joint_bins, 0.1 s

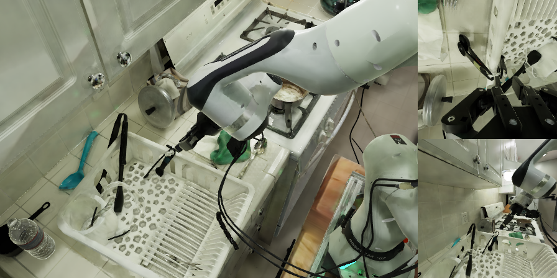R joints 44 -3 -36 -146 88 168 -80, 528 50 171, 53 32 -79, -17 95 27, 23. Camera 181 467 929, 31 -50 -81, -85 -52 0

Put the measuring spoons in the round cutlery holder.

128 128 127 128 128 128 128 68
